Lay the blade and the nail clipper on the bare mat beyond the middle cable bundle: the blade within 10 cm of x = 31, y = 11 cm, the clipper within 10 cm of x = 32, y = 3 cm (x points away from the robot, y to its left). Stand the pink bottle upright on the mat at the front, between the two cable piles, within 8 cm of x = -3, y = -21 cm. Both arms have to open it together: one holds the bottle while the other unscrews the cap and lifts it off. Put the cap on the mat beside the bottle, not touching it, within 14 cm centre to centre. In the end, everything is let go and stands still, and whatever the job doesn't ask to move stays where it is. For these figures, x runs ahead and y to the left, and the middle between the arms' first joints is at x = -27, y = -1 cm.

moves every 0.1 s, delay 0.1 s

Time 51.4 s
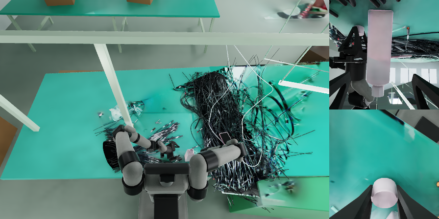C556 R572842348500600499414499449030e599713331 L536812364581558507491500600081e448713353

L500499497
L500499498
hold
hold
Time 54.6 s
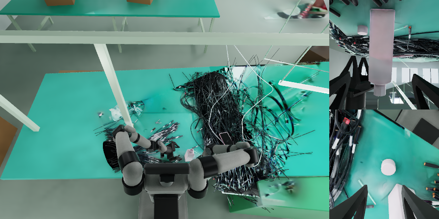C556 R577821348501600500414501449044e603696319 L537811363581558506492500600081e448713353

hold
hold
hold
hold
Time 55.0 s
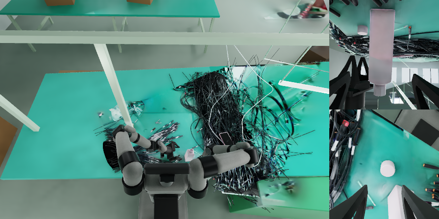C556 R577821347501600500414500450044e603696319 L537811363581558506492500600081e448713353

hold
hold
hold
hold
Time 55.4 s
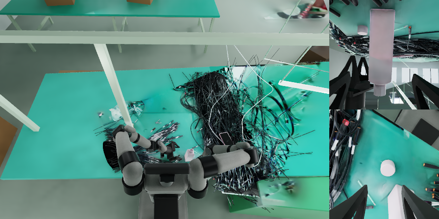C556 R577821347500600500414500450044e603697319 L537811363581558506492500600081e448713353

hold
hold
hold
hold
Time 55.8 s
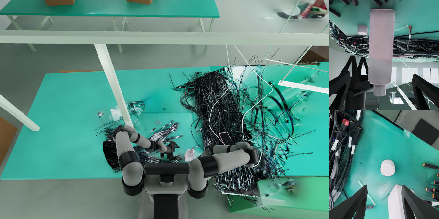C556 R577821347500600500414500450044e603697319 L537811363581558506492500600081e448713353

hold
hold
hold
hold
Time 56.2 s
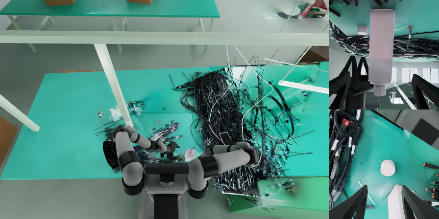C556 R577821347500600500414500450044e603697319 L537811363581558506492500600081e448713353

done
